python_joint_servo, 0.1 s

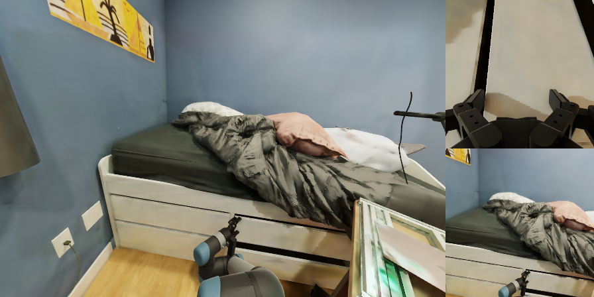R joints -215 -39 90 -217 -146 96, 563 -480 437, -3 -99 -13, -8 13 -99, 85. Camera 270 93 1141, 61 -71 -35, -73 -67 11
arm.servo_j([-3.752, -0.680, 1.562, -3.791, -2.550, 1.676])
arm.gripper.move(0.085)

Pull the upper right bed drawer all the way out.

arm.servo_j([-3.750, -0.684, 1.587, -3.789, -2.555, 1.677])
